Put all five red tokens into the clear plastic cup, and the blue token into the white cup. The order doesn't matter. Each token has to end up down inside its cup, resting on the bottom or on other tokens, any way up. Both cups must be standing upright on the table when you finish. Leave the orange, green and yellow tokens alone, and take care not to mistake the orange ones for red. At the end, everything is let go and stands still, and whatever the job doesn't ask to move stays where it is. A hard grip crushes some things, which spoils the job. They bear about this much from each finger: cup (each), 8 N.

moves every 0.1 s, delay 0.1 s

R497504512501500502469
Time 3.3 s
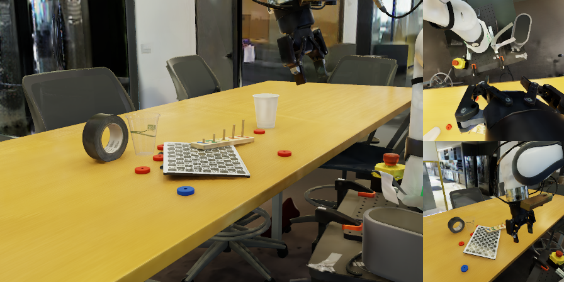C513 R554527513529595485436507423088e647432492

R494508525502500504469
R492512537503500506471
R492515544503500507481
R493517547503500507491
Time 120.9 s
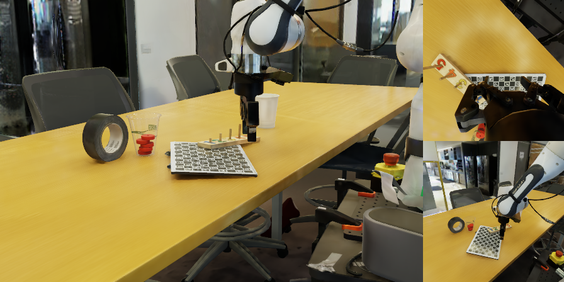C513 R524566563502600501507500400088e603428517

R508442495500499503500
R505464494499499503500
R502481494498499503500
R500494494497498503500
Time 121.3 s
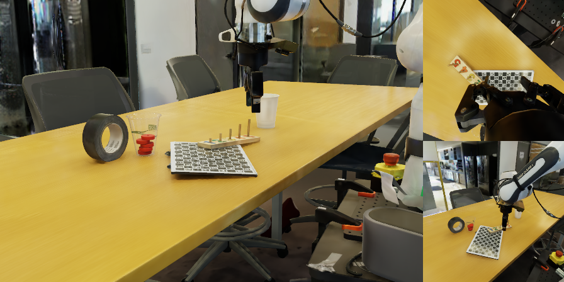C513 R526550564501600503506503400088e612426506

R499501494497498502500
R499502494497498502500
R499502495497499502500
R499502495497499502500
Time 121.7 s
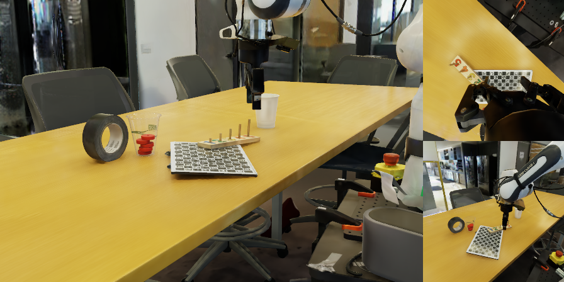C513 R526549563501600502507502400088e614426505

R500502496
R500502497
R500501499
hold
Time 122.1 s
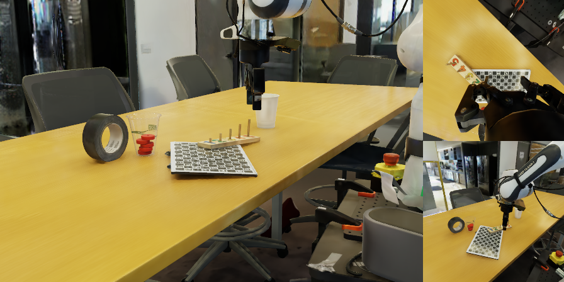C513 R526549562500600500508500400088e614425505

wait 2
R500514502
R501528503
R502542503
R502550503
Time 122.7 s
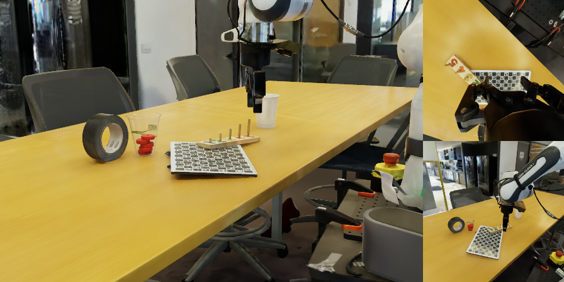C513 R527552562499600500508500400088e613426506

R501554504
R500554506
R499551507
R498549507
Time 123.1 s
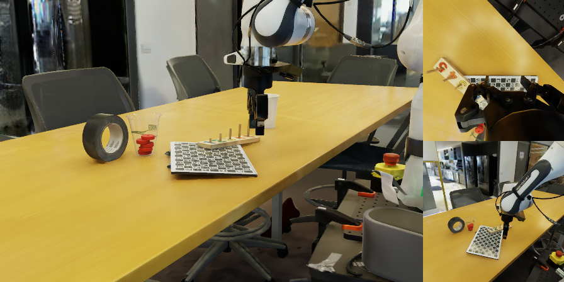C513 R528567561499600499509499400088e606427514

R497542506
R497536506
R497528505
R496522506
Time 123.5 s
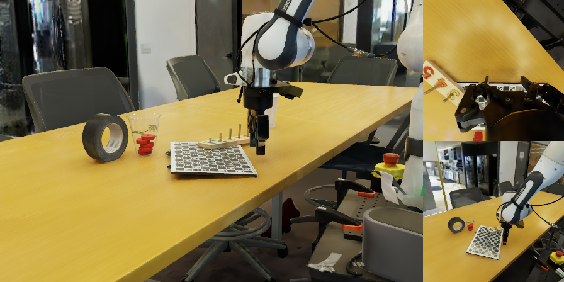C513 R528579562500600499509499400088e599429522

R495515505
R494511505
R493508505
R492506505
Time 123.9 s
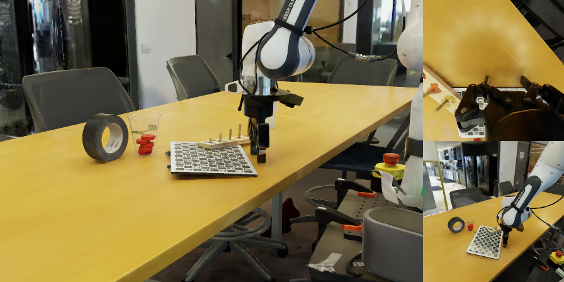C513 R529583562500600499509499400088e596431526

R490504505
R488504505
R485504504
R483504503
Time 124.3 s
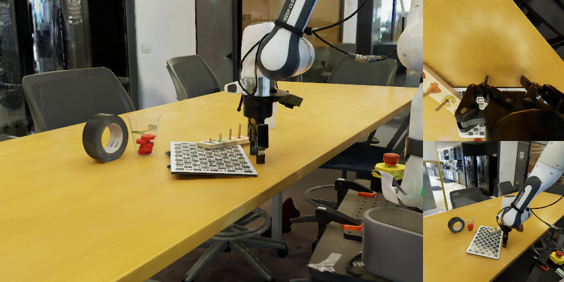C513 R528583562500600499509499400088e595431527

R482504502
R482504500
R482504499
R482504499
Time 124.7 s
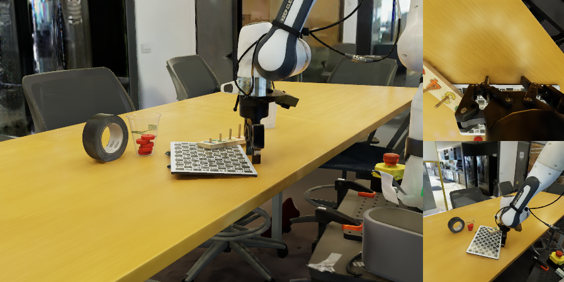C513 R525583562499600500509500400088e594432527

R484504499
R485504499
R486504500
R487504500
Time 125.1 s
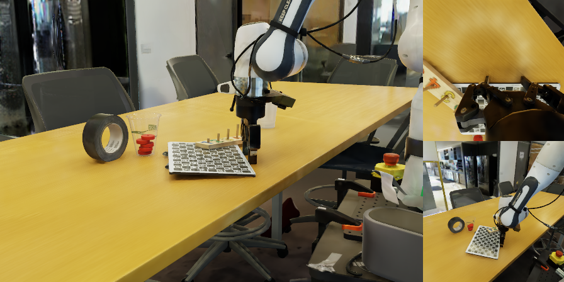C513 R523583562498600500508500400088e593432528

R489504500
R490503500
R493500500
R496496501
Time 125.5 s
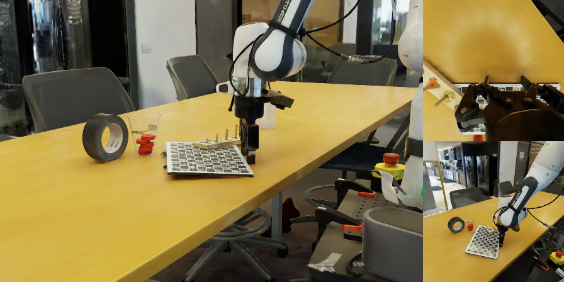C513 R522583562498600500509500400088e593432528

R499483501
R502470501
R504449501
R506433501
R507423501
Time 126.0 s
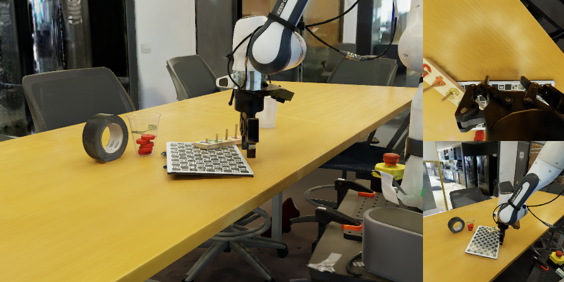C513 R522577562499600499507499400088e597430524

R509420501
R509429500
R508439499
R506461499
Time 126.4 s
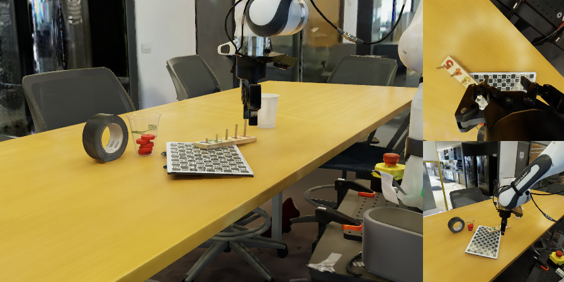C513 R524557562499600500507500400088e609426511

R504478499
R502491500
R501497500
hold
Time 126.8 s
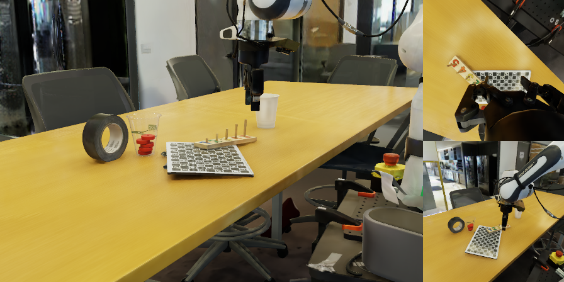C513 R525549562498600501508501400088e614425505

hold
R500498501
R499498501
R499498502
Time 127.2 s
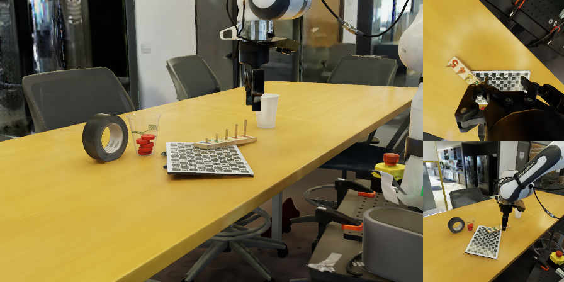C513 R526549562499600500508500400088e614425505

R499498502
R499499502
hold
hold
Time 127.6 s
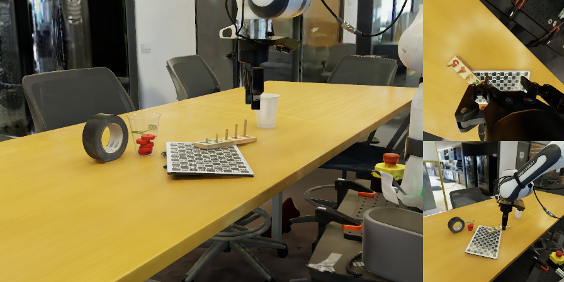C513 R525549562499600500508500400088e614425505

hold
hold
hold
hold
hold
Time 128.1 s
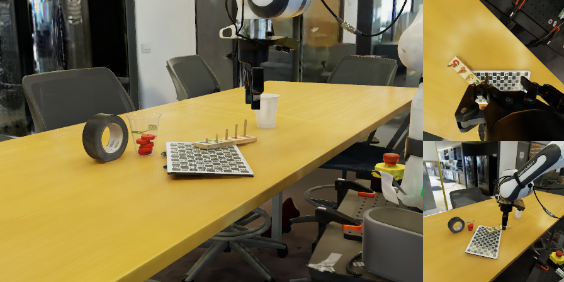C513 R525549562499600500508500400088e614425505

hold
hold
hold
hold
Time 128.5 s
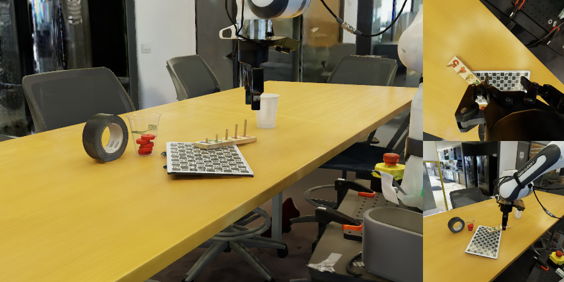C513 R525549562500600500508500400088e614425506

hold
hold
hold
hold
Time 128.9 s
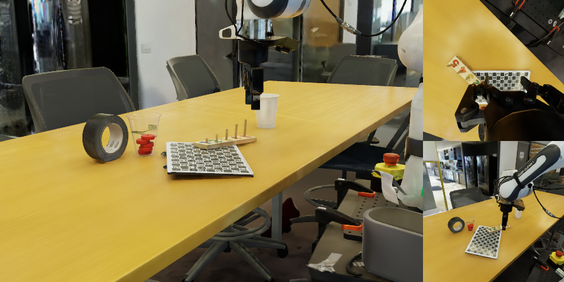C513 R525549562499600500508500400088e614425506

hold
hold
hold
hold
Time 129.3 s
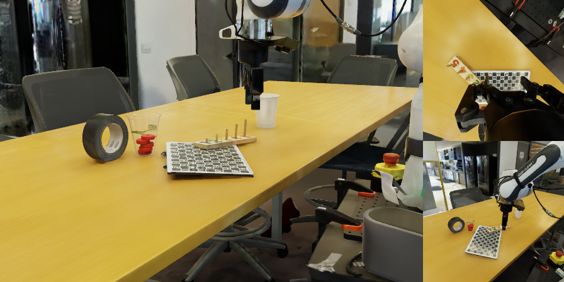C513 R525549562499600500508500400088e614425506

done
